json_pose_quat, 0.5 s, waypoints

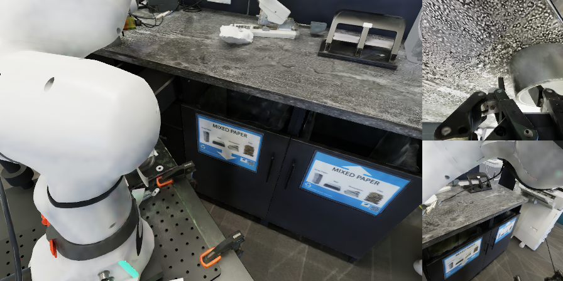R 232 821 37, 13 56 -82, -97 23 0, 37. Camera 55 -263 436, 35 62 -70, 87 -49 0
{"arm": {"position": [0.232, 0.821, 0.037], "rotation": [0.236, -0.592, 0.747, 0.188], "gripper": 0.037}}

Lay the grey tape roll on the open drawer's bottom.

{"arm": {"gripper": 0.000}}
